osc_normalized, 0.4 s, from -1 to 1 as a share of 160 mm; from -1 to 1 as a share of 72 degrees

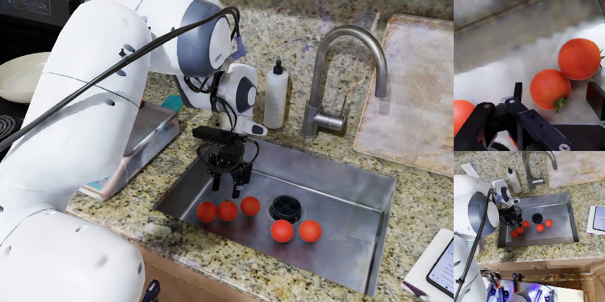R 514 75 92, -51 -17 -84, 15 95 -27, 71. Camera -92 -307 825, 66 41 -63, 53 -85 0

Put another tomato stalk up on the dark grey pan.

[0.000, 0.002, 0.004, 0.000, -0.002, 0.001, -0.59]
